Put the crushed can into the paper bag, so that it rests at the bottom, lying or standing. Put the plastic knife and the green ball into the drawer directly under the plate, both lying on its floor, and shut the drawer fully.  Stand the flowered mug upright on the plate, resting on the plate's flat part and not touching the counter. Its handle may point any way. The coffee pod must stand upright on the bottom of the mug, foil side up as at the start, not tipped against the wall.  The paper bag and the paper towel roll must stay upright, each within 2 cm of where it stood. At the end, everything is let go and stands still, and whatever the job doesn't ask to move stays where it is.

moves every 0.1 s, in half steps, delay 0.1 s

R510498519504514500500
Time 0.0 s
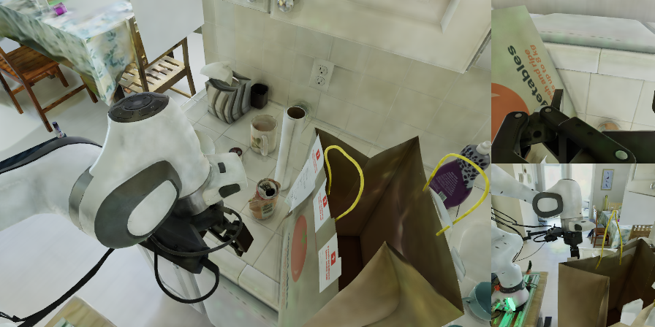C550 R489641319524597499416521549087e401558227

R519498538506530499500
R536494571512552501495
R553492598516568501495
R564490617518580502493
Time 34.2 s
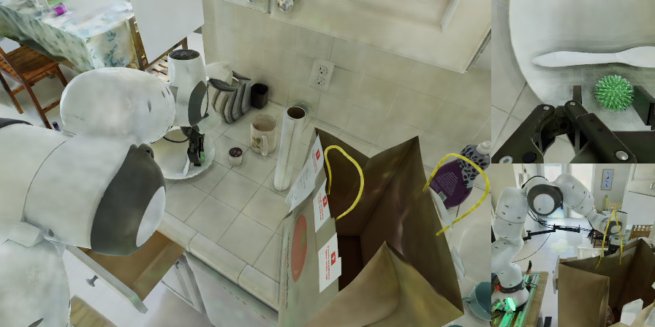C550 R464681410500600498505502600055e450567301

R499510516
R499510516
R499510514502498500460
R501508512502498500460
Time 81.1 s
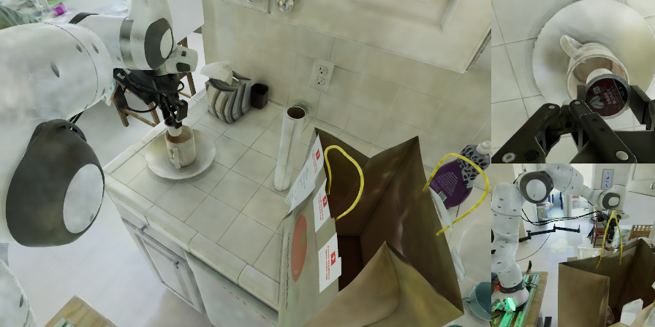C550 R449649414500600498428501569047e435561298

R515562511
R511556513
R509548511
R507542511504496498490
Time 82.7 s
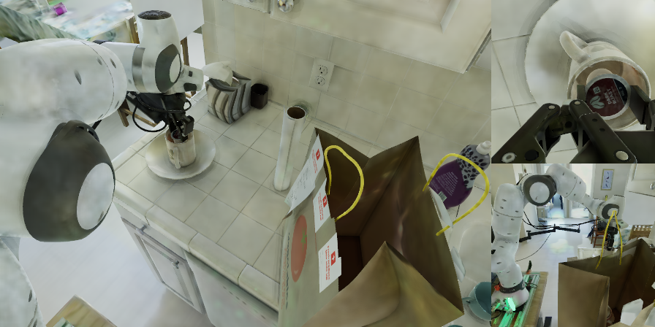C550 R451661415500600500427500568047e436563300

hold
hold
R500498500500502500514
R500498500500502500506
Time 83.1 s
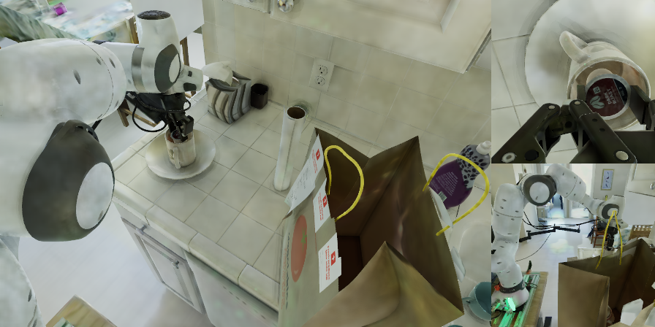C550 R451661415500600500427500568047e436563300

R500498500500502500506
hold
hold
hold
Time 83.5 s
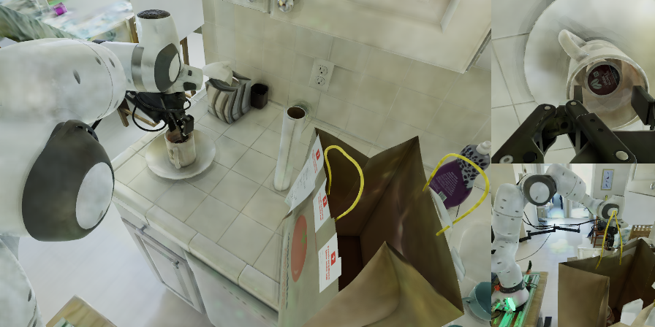C550 R451661416500600500427500568053e436563300

hold
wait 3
R497478494
R495456490
R483430465500500500514
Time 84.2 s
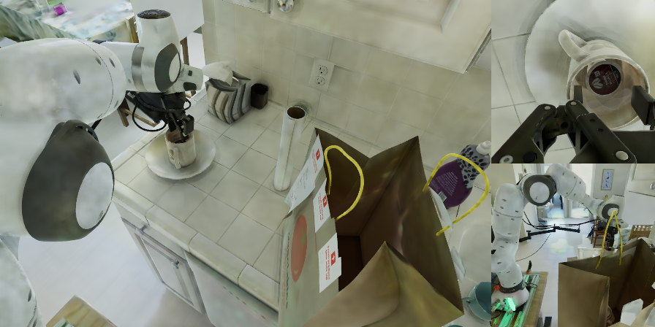C550 R451661415500600500427500569053e436562300

R471408444500500500514
R459404421500500502525
R447410402502500502516
R450432406502500504520
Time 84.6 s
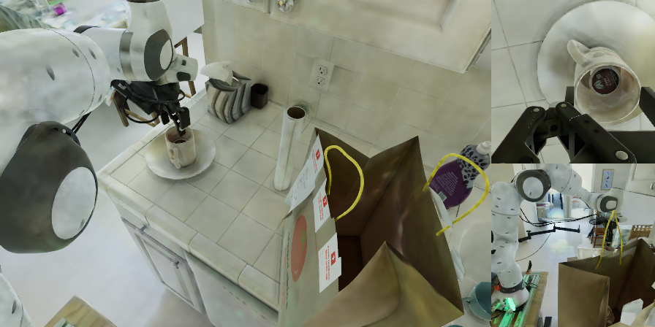C550 R449650410502600499427502568072e434559294

R456450413502500504512
R471470438
R480486460
R486496475
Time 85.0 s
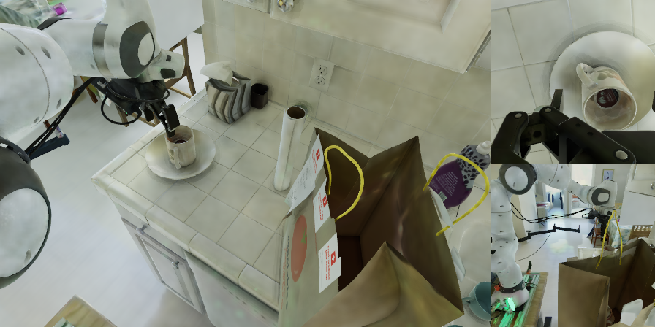C550 R444643401502600500427502569088e429554284

R489500485
R489498491
R489496493
R492494495
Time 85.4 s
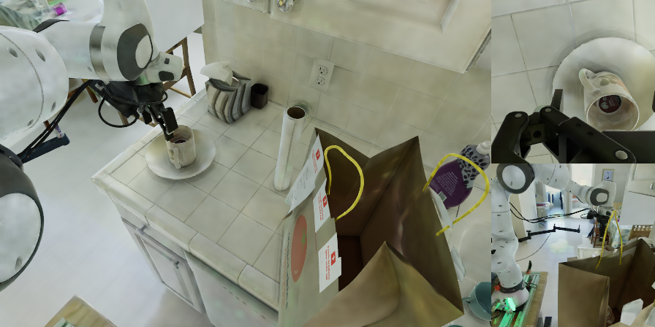C550 R443643399501600499427502569088e429553282

R496494496
R500496498
hold
hold
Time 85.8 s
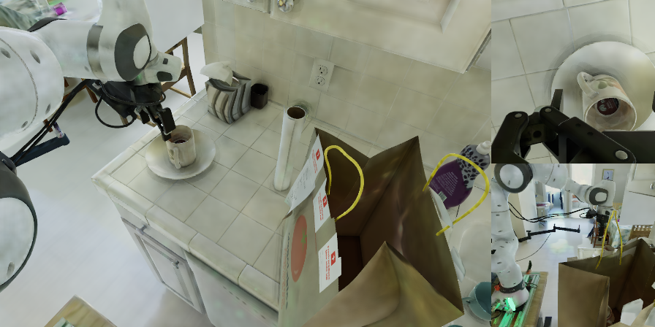C550 R442642398500600499428500569088e428553281

R502502504
R500502504
hold
hold
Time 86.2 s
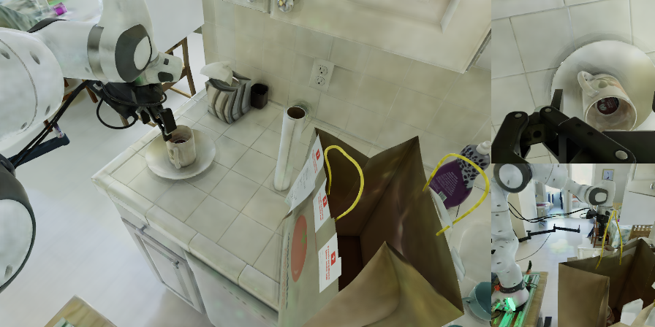C550 R442642398500600500427500568088e428552280

hold
hold
hold
hold
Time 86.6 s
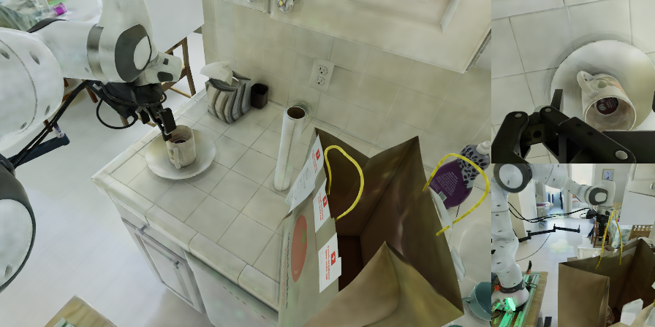C550 R442642398500600500427500568088e428552280

hold
hold
hold
hold
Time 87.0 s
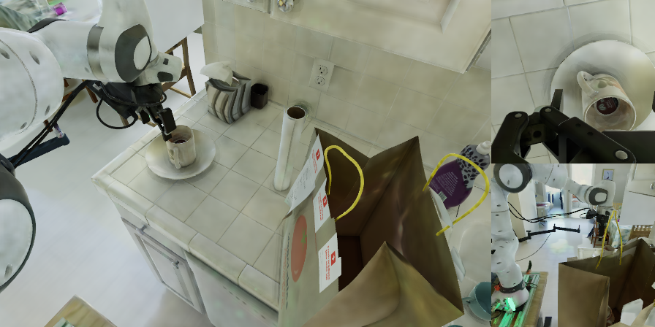C550 R442642398500600500427500568088e428552280

hold
hold
hold
hold
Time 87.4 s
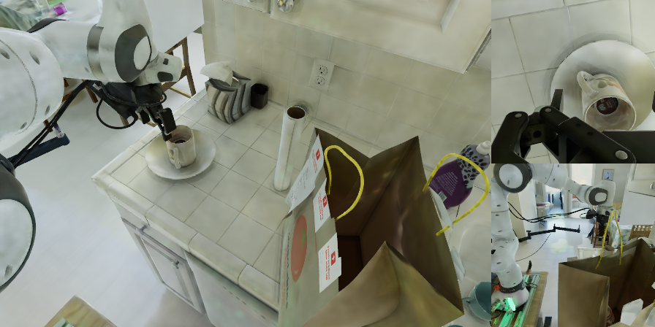C550 R442642398500600500427500568088e428552280

done
